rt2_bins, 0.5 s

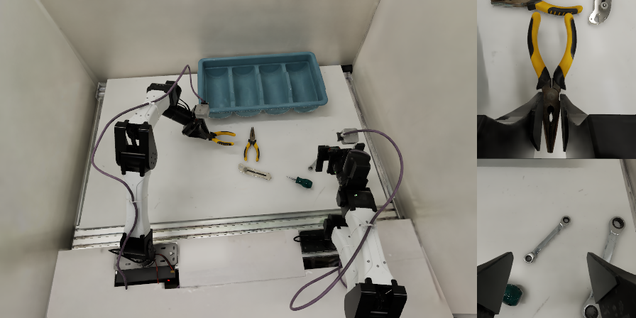R 252 -338 147, 92 -8 -39, -6 -100 7, 85. L 420 91 84, -22 -81 -55, -97 22 6, 21. Camera -179 10 979, 47 -3 -88, -9 -100 -1

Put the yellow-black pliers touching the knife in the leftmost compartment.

0 128 128 128 128 128 128 0 127 128 126 129 130 128 255
